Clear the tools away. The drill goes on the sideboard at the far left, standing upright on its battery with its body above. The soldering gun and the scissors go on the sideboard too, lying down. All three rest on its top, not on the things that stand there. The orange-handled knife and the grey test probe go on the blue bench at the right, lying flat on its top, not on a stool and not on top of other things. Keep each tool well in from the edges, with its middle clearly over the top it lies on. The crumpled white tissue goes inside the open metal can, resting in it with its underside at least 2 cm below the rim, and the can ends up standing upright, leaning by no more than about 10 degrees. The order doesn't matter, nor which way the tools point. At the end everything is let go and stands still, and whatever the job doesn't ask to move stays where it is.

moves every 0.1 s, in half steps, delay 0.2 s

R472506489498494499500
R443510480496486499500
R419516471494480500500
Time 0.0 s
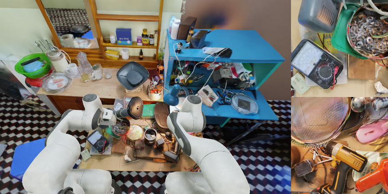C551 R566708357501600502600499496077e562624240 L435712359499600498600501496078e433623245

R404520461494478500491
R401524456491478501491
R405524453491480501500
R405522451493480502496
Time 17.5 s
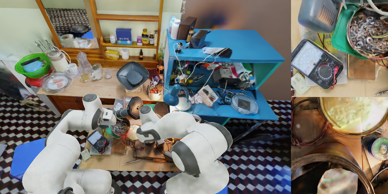C551 R516748366514599498514500599027e553619291 L435712359499600498600501496078e433623245

R501500496
hold
hold
hold
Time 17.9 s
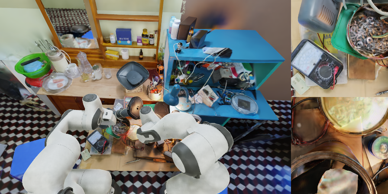C551 R516748366514599498514500599027e553619291 L435712359499600498600501496078e433623245

hold
R499502497498500499490
R498502493
R498502493498500499514
R498500495500500500511
R499500497500502500508
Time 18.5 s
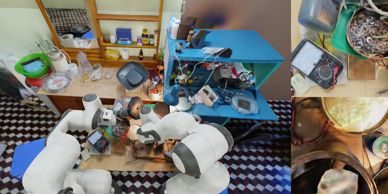C551 R516748365514599498513500599028e553619291 L435712359499600498600501496078e433623245

hold
hold
hold
hold
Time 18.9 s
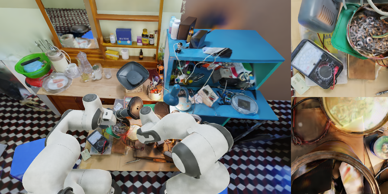C551 R516748365514599498513500599035e553619291 L435712359499600498600501496078e433623245

hold
hold
hold
hold
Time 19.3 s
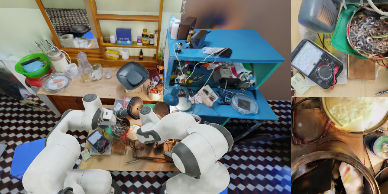C551 R516748365514599498514500599035e553619290 L435712359499600498600501496078e433623245

R498462484499498502500
R499424470
R495422440499484502500
R493434418499468502500
R495460419499466502500
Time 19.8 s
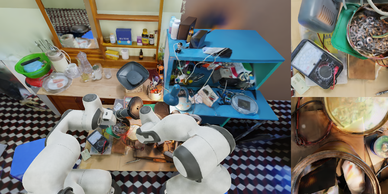C551 R515743363514599498514500599035e555618284 L435712359499600498600501496078e433623245

R496482411499464504500
R494496408497464503500
R493500416496466505500
R483508416498462506495
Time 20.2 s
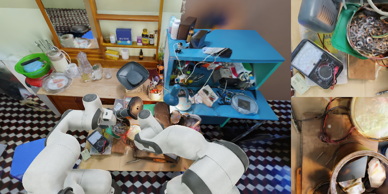C551 R514738350513599501497500600035e558617269 L435712359499600498600501496078e433623245

R474514417500458506495
R474516432500464506500
R463528441500476504500
R455538449499486504500
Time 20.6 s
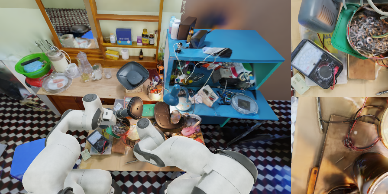C551 R511740337512599502479501598030e562618262 L435712359499600498600501496078e433623245

R446548450499492504500
R435560456
R427572461
R426578470493500502500
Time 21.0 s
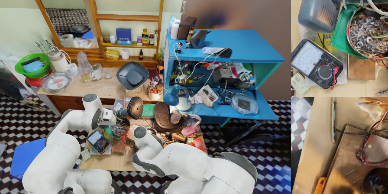C551 R505744330511599506473498596030e561618262 L435712359499600498600501496078e433623245

R439568481491500501500
R444560489491498501500
R445550498491498501500
R448544502494500500500
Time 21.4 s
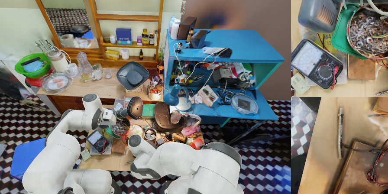C551 R498752324510599505473498596030e555617269 L435712359499600498600501496078e433623245

R452542503
R457538505
R461534507493498502500
R465532508493498502500
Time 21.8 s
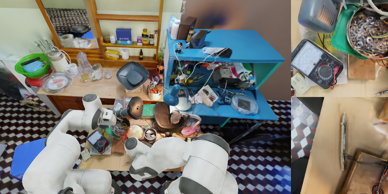C551 R494756322511599505473498596030e551618276 L435712359499600498600501496078e433623245

R467530509
R467530509
R467528507
R471526508
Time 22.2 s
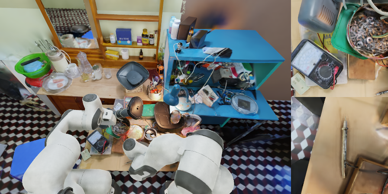C551 R492758321511599505473498596030e548618280 L435712359499600498600501496078e433623245

R475522510
R479518511
R481516512
R481514512
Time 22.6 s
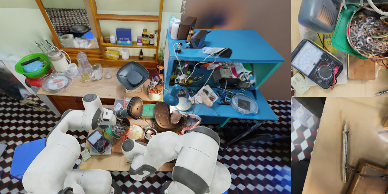C551 R491760321511599504473499596030e547619283 L435712359499600498600501496078e433623245

R483514511
R490514505
R494512500
R499508497
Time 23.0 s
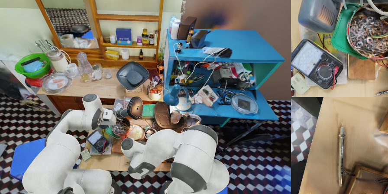C551 R488761323510599503473500596030e545619285 L435712359499600498600501496078e433623245

hold
R503496499
R503494499
R503494499
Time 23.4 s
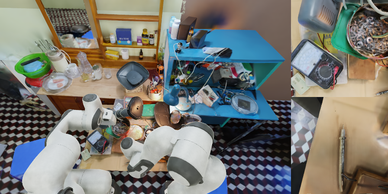C551 R488762322510600501472502596030e544620288 L435712359499600498600501496078e433623245

R504494500
R504494501
R504494501
R504494501
R504494501
R504494501
R504496500
R505498498
R506500496
R506500496
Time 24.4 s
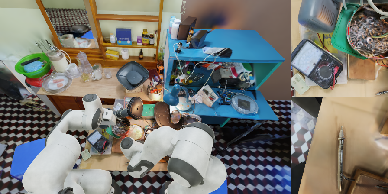C551 R487761323509600502472501596030e544620288 L435712359499600498600501496078e433623245

R506500496
R503500497
hold
hold
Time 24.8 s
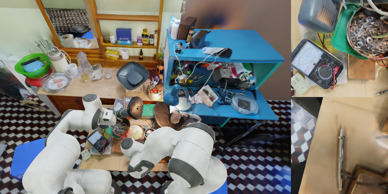C551 R488762323510599502472501596030e545620287 L435712359499600498600501496078e433623245

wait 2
R492530499
R484558498500502500500
R480576497
R474592494492506503500
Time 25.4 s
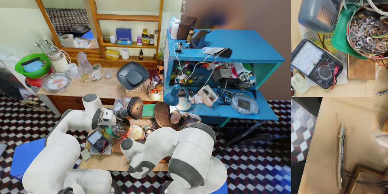C551 R489762323511599506472497596030e544621289 L435712359499600498600501496078e433623245

R471592498489506502500
R469586503489504502500
R470574506491502501500
R474558507493502502500
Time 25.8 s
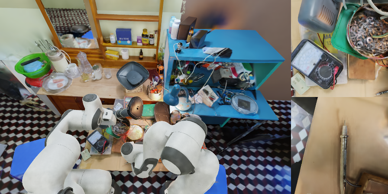C551 R488771321511599506473497596030e539624298 L435712359499600498600501496078e433623245

R478550507493502502500
R480544507
R482542508
R485544507
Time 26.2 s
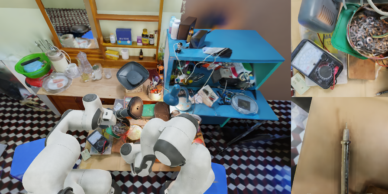C551 R487776321511599504474499597030e535628304 L435712359499600498600501496078e433623245

R485546507
R485546505
R485542505
R485538505
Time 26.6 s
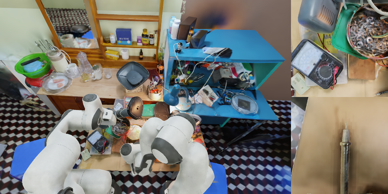C551 R487779321511599504474499597030e533629306 L435712359499600498600501496078e433623245

R485532507
R486528508
R486526508
R486526508
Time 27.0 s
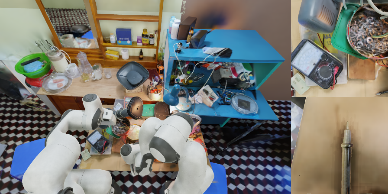C551 R486780321511599504474499597030e531631307 L435712359499600498600501496078e433623245

R490526505
R493522502
R496516499
R499506497
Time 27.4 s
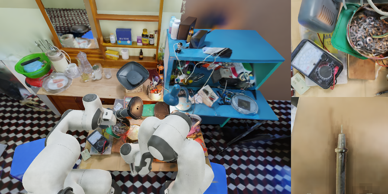C551 R485783322510599502474500597030e530632309 L435712359499600498600501496078e433623245

hold
R500492500
R502490501
R502490501
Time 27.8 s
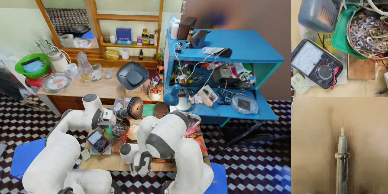C551 R484784322510599501474501597030e528634311 L435712359499600498600501496078e433623245

R502490501
R502490501
R502490501
R502492501
R504494500
R506496496
R506498496
R507498494
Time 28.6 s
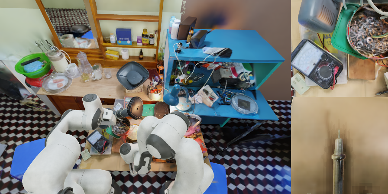C551 R484784323510600502474500597030e529633310 L435712359499600498600501496078e433623245

R506500496
R503500497
hold
hold
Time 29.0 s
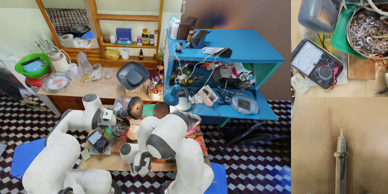C551 R485783322510599502474501597030e529633310 L435712359499600498600501496078e433623245

hold
R500502500
R500504500
R500506500
R500510500
R502512501
R501514503
R503516503
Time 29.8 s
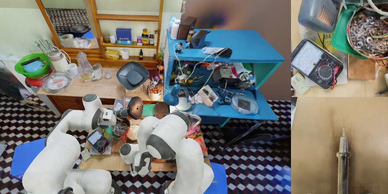C551 R484783322510599502474501597030e529633310 L435712359499600498600501496078e433623245

R500518504
R500520504
R499524502
R499526502
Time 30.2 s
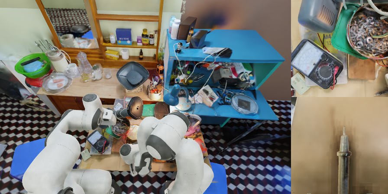C551 R485784322510599503474500597030e528633309 L435712359499600498600501496078e433623245

R497528501
R497530501
R495530502
R495532502
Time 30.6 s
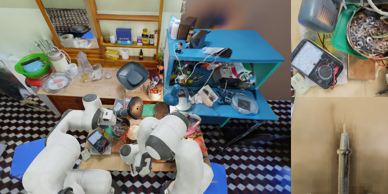C551 R485784322511599504474499597030e528633309 L435712359499600498600501496078e433623245

R492532503
R492534503
R490534505
R490534505
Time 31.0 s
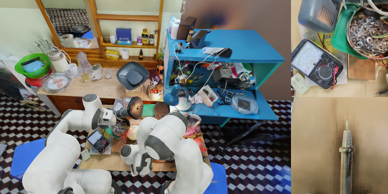C551 R486785321511599504474499597030e527634309 L435712359499600498600501496078e433623245

R500500500500500500500
hold
hold
hold
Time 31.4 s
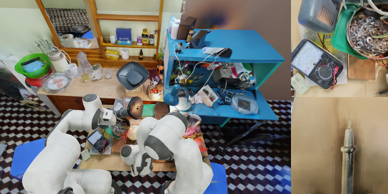C551 R486785321511599504474499597030e527634310 L435712359499600498600501496078e433623245

R500500500500500500495
R500500500500500500495
R500500500500500500491
R500500500500500500491
R500500500500500500495
R500500500500500500495
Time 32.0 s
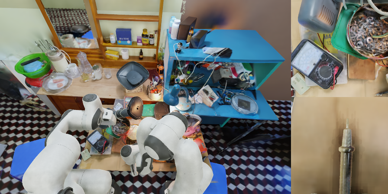C551 R486785321511599504474499597010e527634310 L435712359499600498600501496078e433623245

R500500500500500500494
R500500500500500500495
R500500500500500500495
R500500500500500500495
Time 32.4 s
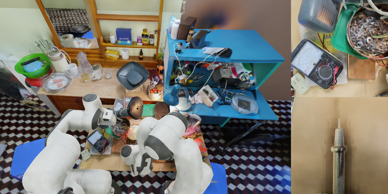C551 R486785321511599504474499597009e527634310 L435712359499600498600501496078e433623245

R500500500500500500506
hold
hold
hold
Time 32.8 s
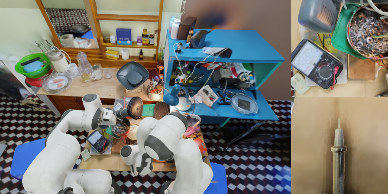C551 R486785321511599504474499597009e527634309 L435712359499600498600501496078e433623245

R502498494
R503496486
R503490482
R501482481
R499454485
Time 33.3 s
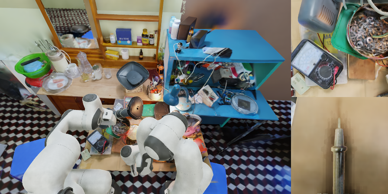C551 R486785320511599504474499597009e528633308 L435712359499600498600501496078e433623245

R499426491
R501404498
R506418507
R517416513
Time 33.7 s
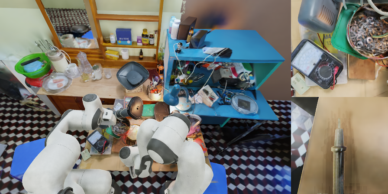C551 R484778317512599503475500597009e532629303 L435712359499600498600501496078e433623245

R524416511
R522408509
R518428509
R530426516
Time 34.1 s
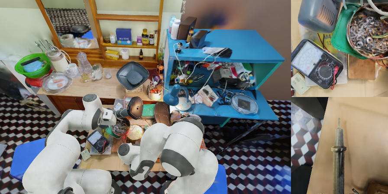C551 R485766318512599502476501597009e541622291 L435712359499600498600501496078e433623245

R542428518502500501500
R553422523499502502500
R542438518
R550440521503502503500
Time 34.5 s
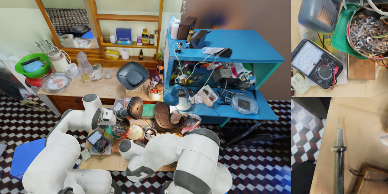C551 R490755319512599502476501597009e549618277 L435712359499600498600501496078e433623245

R557444520501502503500
R569442522499504502500
R553454518
R555450519500502504500
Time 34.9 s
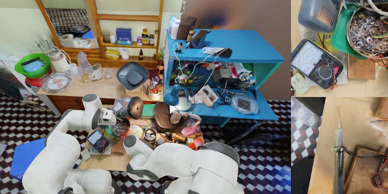C551 R498747322513599503479500598009e558618265 L435712359499600498600501496078e433623245

R558450516500502506500
R568444519498504506500
R554454514
R556452517
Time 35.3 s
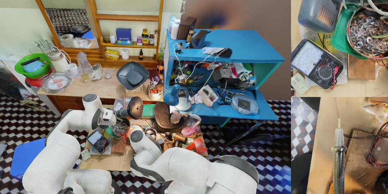C551 R507740326513599502483500598009e566619255 L435712359499600498600501496078e433623245

R561452519500502504500
R572448523500504504500
R560458523
R568458528501502503500
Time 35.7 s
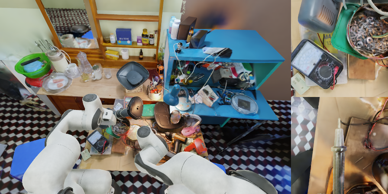C551 R515733327512599501485501599009e573622246 L435712359499600498600501496078e433623245

R577458529502502501500
R588454533502502501500
R572464530
R576464531504502500500
